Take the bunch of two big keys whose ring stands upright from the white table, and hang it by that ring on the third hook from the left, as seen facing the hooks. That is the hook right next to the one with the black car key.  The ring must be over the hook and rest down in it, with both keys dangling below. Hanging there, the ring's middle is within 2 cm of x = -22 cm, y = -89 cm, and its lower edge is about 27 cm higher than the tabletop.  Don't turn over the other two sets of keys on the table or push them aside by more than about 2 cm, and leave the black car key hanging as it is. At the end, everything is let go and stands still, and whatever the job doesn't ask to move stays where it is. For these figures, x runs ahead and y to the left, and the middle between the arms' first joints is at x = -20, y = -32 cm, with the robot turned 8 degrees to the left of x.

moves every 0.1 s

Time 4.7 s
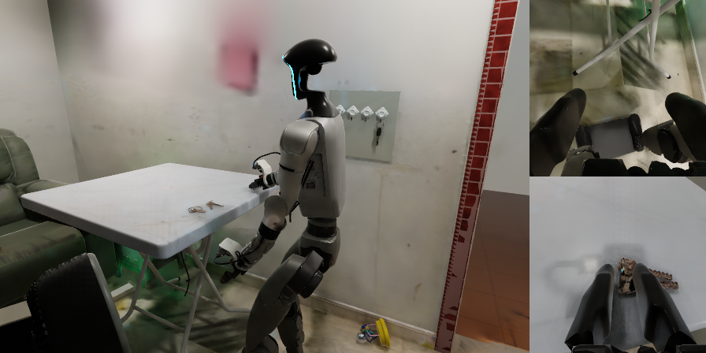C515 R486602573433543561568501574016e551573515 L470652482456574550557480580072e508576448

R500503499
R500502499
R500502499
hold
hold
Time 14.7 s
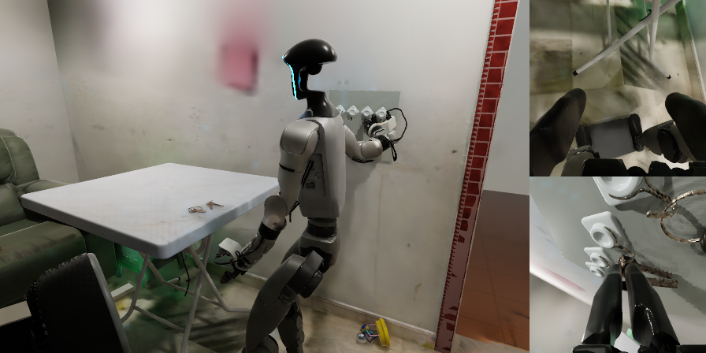C515 R607535592486474596537588529002e585553518 L470652482456574550557480580072e508576448

R501504501
R501504501
R502505501
R502505501
R502504500
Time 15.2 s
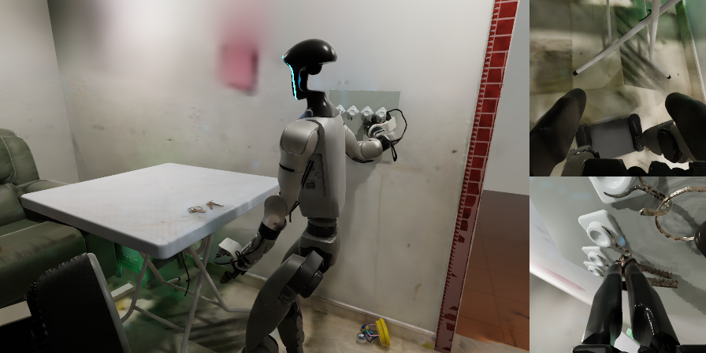C515 R607536592486474596537588529002e585553518 L470652482456574550557480580072e508576448

R501502500
R501502500
R501502500
R501502500
R501502500
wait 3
R501501500500501499516
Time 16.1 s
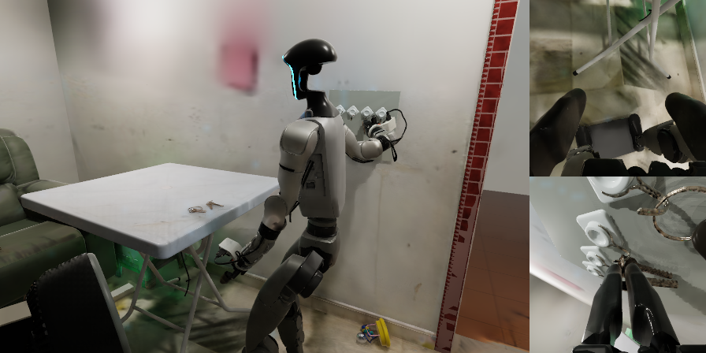C515 R608537592486475596537588529004e585553518 L470652482456574550557480580072e508576448

R501501500500501499516
R500500500500500500512
R498499500
R498499500
hold
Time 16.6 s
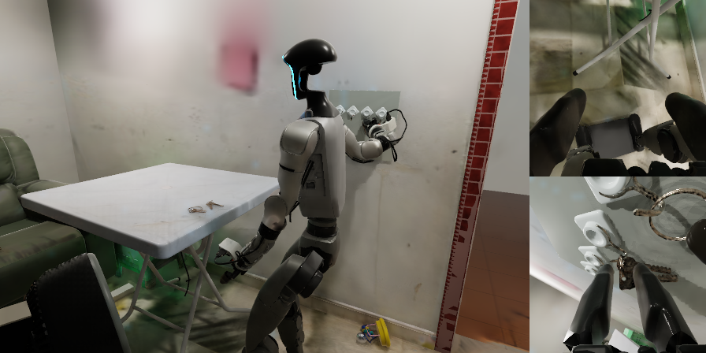C515 R608537592486476596538588528017e585553518 L470652482456574550557480580072e508576448

hold
hold
hold
R500500497
R501501494
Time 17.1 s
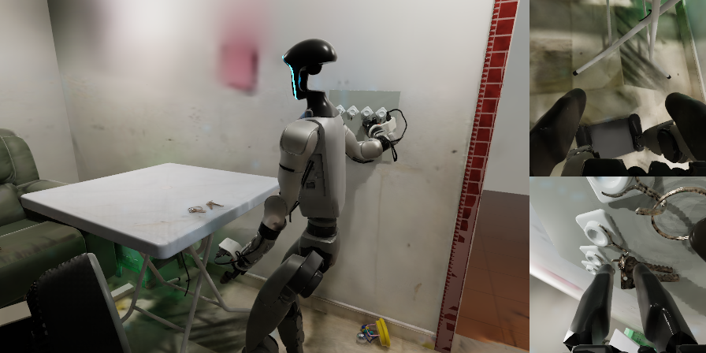C515 R608537591486475596538588528017e584554518 L470652482456574550557480580072e508576448

R501504483
R501506473
R499504471
R496500476
R495498483501500500527
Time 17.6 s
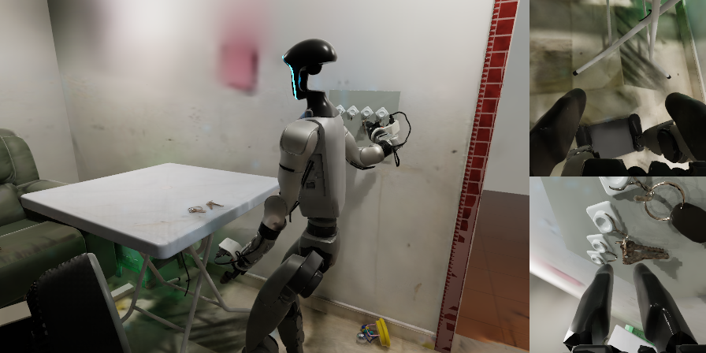C515 R607539582486476596538588528023e583557512 L470652482456574550557480580072e508576448

R496499486501500500527
R497499489501500500540
R498500490500500500529
R499500494500500500517
R500500497
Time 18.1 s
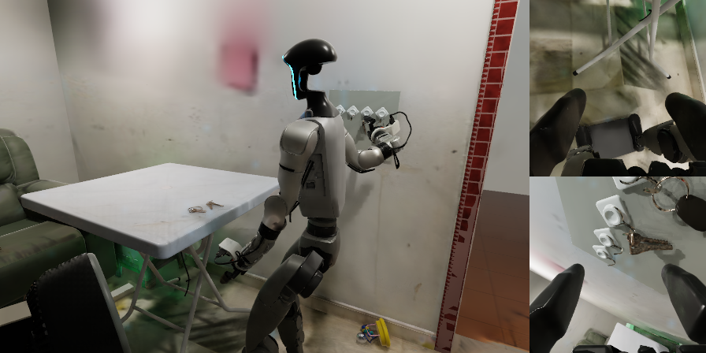C515 R606538578486475596538588529071e582559509 L470652482456574550557480580072e508576448

hold
hold
hold
hold
hold
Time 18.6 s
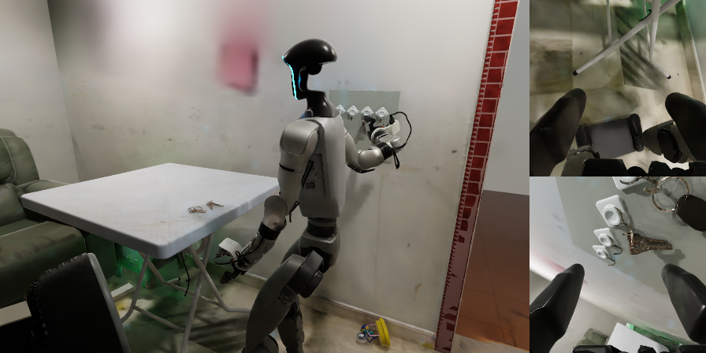C515 R606538578486475596538588529071e582559509 L470652482456574550557480580072e508576448

hold
hold
hold
hold
hold
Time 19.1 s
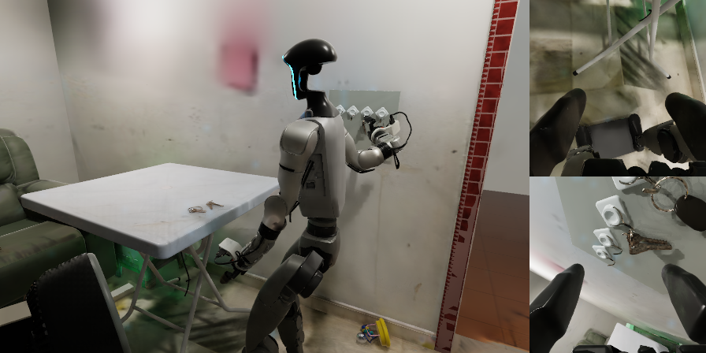C515 R606538578486475596538588528071e582559509 L470652482456574550557480580072e508576448

hold
hold
hold
hold
hold
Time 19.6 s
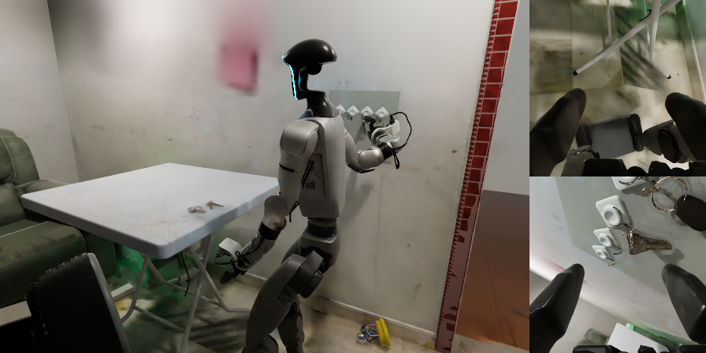C515 R606538578486475596538588528071e582559509 L470652482456574550557480580072e508576448

done
